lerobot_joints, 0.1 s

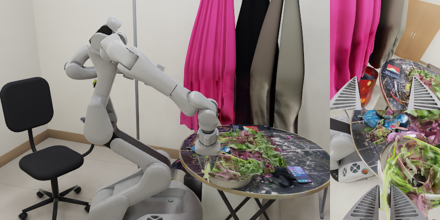R joints 50 -77 -156 -76 38 13 59, 302 -433 90, 7 40 -91, 98 -18 0, 25. L joints 140 -18 -9 -167 -17 30 -12, 222 259 229, 94 0 -34, 12 -94 32, 118. Base. Camera 123 -1805 852, 0 94 -34, 100 0 0
{"right_j1.pos": 49.8, "right_j2.pos": -76.6, "right_j3.pos": -155.7, "right_j4.pos": -75.8, "right_j5.pos": 38.4, "right_j6.pos": 12.8, "right_j7.pos": 59.2, "right_grip.pos": 21, "left_j1.pos": 140.0, "left_j2.pos": -18.1, "left_j3.pos": -9.0, "left_j4.pos": -166.5, "left_j5.pos": -16.8, "left_j6.pos": 30.0, "left_j7.pos": -11.6, "left_grip.pos": 99, "forward.pos": 0.0, "left.pos": 0.0, "turn_left.pos": 0.0}

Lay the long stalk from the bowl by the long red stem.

{"right_j1.pos": 48.2, "right_j2.pos": -75.7, "right_j3.pos": -155.5, "right_j4.pos": -75.6, "right_j5.pos": 38.6, "right_j6.pos": 13.4, "right_j7.pos": 58.2, "right_grip.pos": 22, "left_j1.pos": 140.0, "left_j2.pos": -18.1, "left_j3.pos": -9.0, "left_j4.pos": -166.5, "left_j5.pos": -16.8, "left_j6.pos": 30.0, "left_j7.pos": -11.6, "left_grip.pos": 99, "forward.pos": 0.0, "left.pos": 0.0, "turn_left.pos": 0.0}
